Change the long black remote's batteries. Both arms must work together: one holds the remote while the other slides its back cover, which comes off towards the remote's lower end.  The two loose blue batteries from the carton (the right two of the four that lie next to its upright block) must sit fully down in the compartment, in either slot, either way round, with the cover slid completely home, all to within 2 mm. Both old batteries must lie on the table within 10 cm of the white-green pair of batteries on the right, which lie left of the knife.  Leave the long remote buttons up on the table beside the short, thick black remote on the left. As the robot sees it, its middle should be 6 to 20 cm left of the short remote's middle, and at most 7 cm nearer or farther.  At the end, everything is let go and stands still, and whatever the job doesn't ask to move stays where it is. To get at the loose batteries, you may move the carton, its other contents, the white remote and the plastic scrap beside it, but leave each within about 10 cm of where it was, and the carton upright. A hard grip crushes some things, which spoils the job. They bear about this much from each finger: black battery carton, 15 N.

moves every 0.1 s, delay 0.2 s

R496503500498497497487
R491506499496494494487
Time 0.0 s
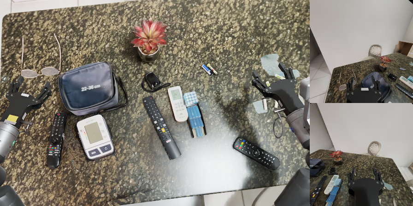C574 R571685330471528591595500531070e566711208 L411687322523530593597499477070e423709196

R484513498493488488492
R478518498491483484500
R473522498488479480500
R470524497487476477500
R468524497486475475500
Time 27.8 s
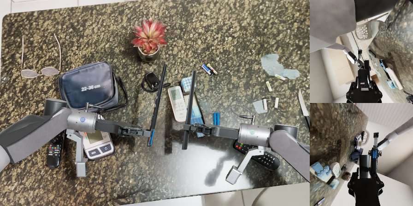C574 R520710296408533520463410478039e620658222 L489700287598510485496593536038e383652245

R534512521493502472500
R533510523494502474500
R529509523495502476500
R530511523494502475500
R531512522493502474500
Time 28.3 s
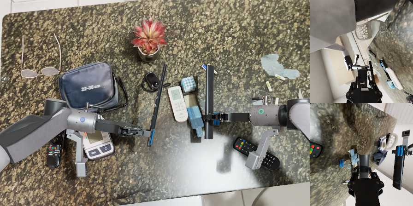C574 R537719304434574516425435491039e619657227 L489700287598510485496593536038e383652245

R530512523493501474500
R527510523494501475500
R525513522494501477500
R525516520494501478500
R517521514496501484500e486484530
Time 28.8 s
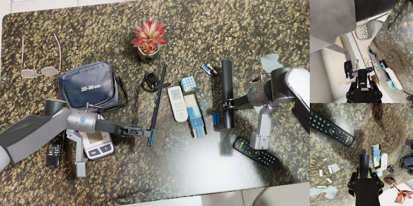C574 R555728313478597506403478501039e612661243 L489700287598510485496593536038e383652245

R514521512498501488500
R506524506498500494500
R500527502
R498523498e497499504
R498516498e499493505
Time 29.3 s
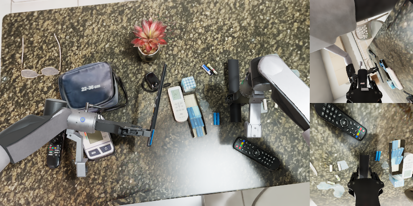C574 R563741319500600501400500503039e605659255 L489700287598510485496593536038e383652245

R501506502
R500503502
R499501501
Re500494502
Re500494502
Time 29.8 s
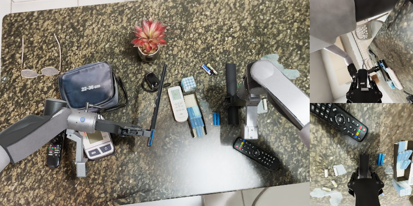C574 R563745319500600500400500503039e604659256 L489700287598510485496593536038e383652245

R500499502
hold
hold
hold
hold
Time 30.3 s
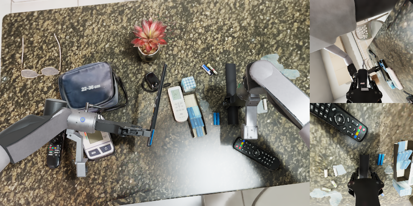C574 R562746319500600500400500503039e604658257 L489700287598510485496593536038e383652245

hold
hold
hold
hold
R500500500500500500514
R500500500500500500514
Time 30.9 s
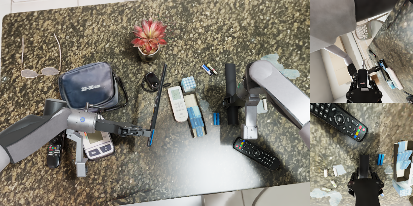C574 R562746319500600500400500503039e604657257 L489700287598510485496593536038e383652245

R500500500500500500509
hold
hold
hold
hold
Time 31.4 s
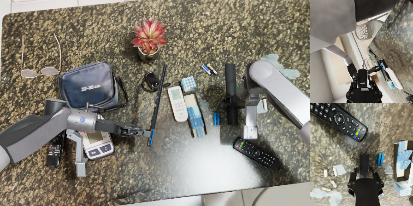C574 R562746319500600500400500503051e605657257 L489700287598510485496593536038e383652245

R500494500
R500489500
R500477500501500501500
R499467498501500502500e509476496
R490463494504499509471e517474484
R481462490507498516471
R471468480509498526482
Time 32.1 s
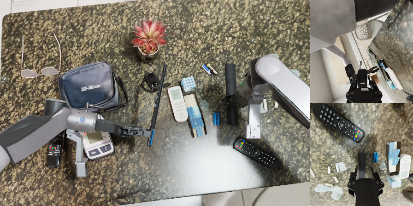C574 R559734317492600501400492502040e609652252 L489700287598510485496593536038e383652245

R461473474511497533500
R461478466511497535500
R459480465510497536500
R457480463510497538500
R455479462511497539500e507494469
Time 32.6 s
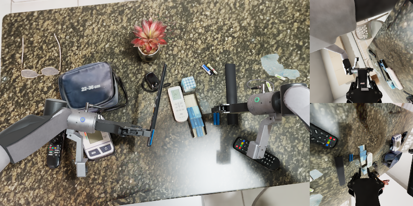C574 R538719306438577517421439490022e619648233 L489700287598510485496593536038e383652245

R453479459511496540500
R452480457510495540500
R456486461508495535500
R457488468507496531500
R460491479504497522500
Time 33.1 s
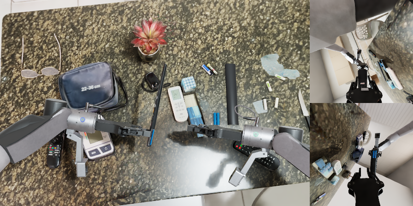C574 R514705289403513521481407469022e621650226 L489700287598510485496593536038e383652245

R463495486502498514500
R471495496501499507500
R476499500
R484498503
R488496502
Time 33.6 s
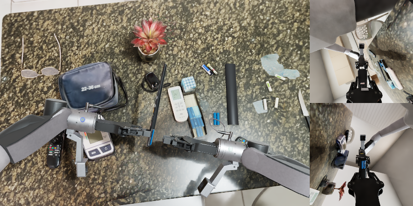C574 R498702284402490518503406465022e617661233 L489700287598510485496593536038e383652245

R494498501e498506499
R498498500e499505497
hold
hold
hold
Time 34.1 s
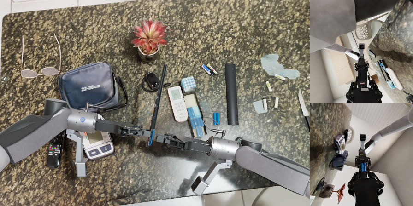C574 R495700285402489518504407465022e615664234 L489700287598510485496593536038e383652245

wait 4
R496500501
R493500503
R489498503
R488498505
R491498504
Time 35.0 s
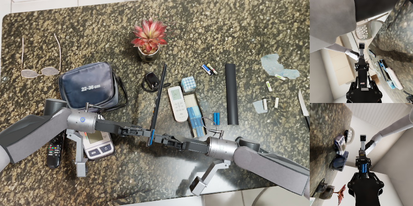C574 R493701284402490518503406465022e615665235 L489700287598510485496593536038e383652245

R494498503
R497499503501501501477
R498498502501500501478
R499499501501500500481 L501499499
R499499501500500500481 L501499499
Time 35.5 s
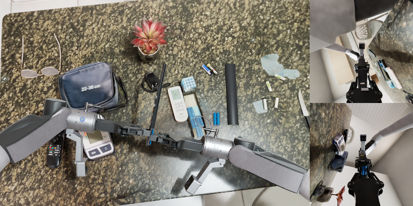C574 R490701285402489518504406465019e613667236 L489700287598510485495593536038e383652245

R499499501500500500481 L501499499
L501499499
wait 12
R500499500
R501499500
R504499500
R507500499
R516502498
R523504497
R536508501499502496490 L497503503
R544510503497503494490 L497503503
